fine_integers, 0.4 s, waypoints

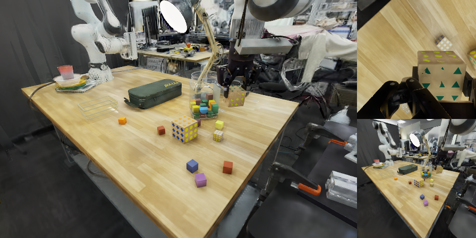R 410 23 176, 4 0 -100, 53 85 2, 54. Camera 114 524 394, 66 -57 -49, -66 -75 -3
41033,2266,17551,8571,29851,235,5431

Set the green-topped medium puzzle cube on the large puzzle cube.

51240,12364,15606,8988,30060,18,1493
